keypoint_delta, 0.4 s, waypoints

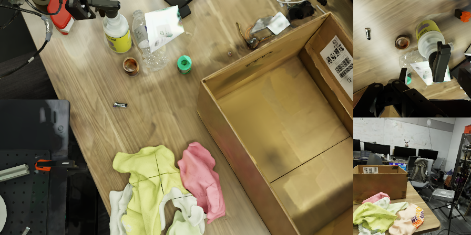R -198 809 491, 20 98 1, 2 -2 100, 69. Camera 1089, 0 97 25, 100 0 0

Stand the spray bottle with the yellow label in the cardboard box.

R507502523498498491500502500
